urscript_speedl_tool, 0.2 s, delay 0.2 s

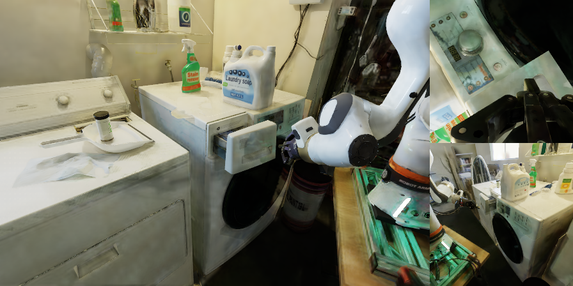R 267 373 671, -15 48 86, -29 82 -50, 0. Camera 312, 2 48 88, 100 -4 0

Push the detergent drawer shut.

speedl(in_tool([-0.004, -0.002, 0.000, 0.02, 0.01, 0.00]), a=5)
rq_move(255)
